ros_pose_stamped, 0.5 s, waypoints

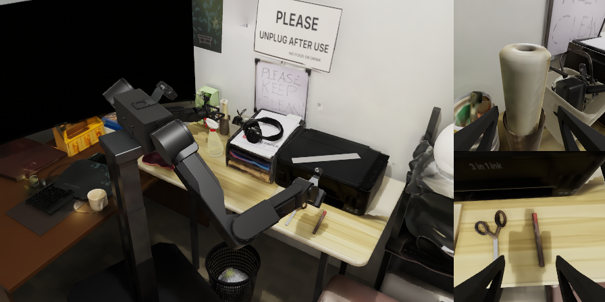R 476 -438 158, 62 17 -77, 29 -96 2, 59. L 604 377 138, 96 -26 -11, -25 -97 5, 67. Camera -548 -1258 1255, 49 67 -56, 81 -59 0
right_pose: {position: {x: 0.4756, y: -0.4382, z: 0.1579}, orientation: {x: -0.929, y: -0.143, z: -0.340, w: 0.042}}
right_gripper: {position: 0.0587}
left_pose: {position: {x: 0.6042, y: 0.3772, z: 0.1381}, orientation: {x: 0.741, y: -0.078, z: 0.659, w: 0.104}}
left_gripper: {position: 0.0670}

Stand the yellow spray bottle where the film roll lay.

right_pose: {position: {x: 0.4756, y: -0.4380, z: 0.1578}, orientation: {x: -0.929, y: -0.144, z: -0.339, w: 0.042}}
right_gripper: {position: 0.0597}
left_pose: {position: {x: 0.5126, y: 0.3752, z: 0.2110}, orientation: {x: 0.782, y: -0.272, z: 0.542, w: 0.143}}
left_gripper: {position: 0.0678}
